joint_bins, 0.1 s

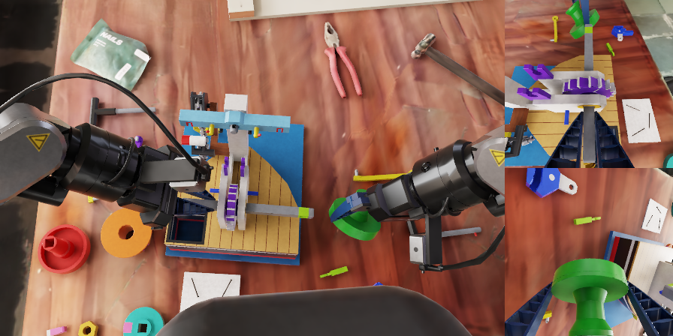R joints -31 -80 33 -112 76 -67 -66, 304 -200 84, -5 50 -86, -9 86 51, 90. L joints -60 67 -56 -106 -62 -57 -29, 327 53 144, -11 -70 -70, -99 16 0, 14. Camera 134 -7 775, 37 -3 -93, -7 -100 0

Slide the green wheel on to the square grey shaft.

126 131 128 137 117 123 146 188 128 128 128 128 128 128 128 0
